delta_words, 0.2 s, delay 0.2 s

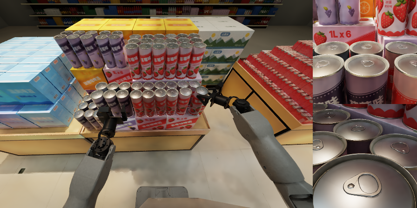R 294 478 481, -68 22 70, 72 2 70, 78. L -220 447 349, -1 0 100, 100 1 1, 89. Base. Camera 697, 0 77 63, 100 0 0

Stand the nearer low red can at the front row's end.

R left 15 down 8 away 7 tipaway 0 close 20 L right 0 open 1 B500500500
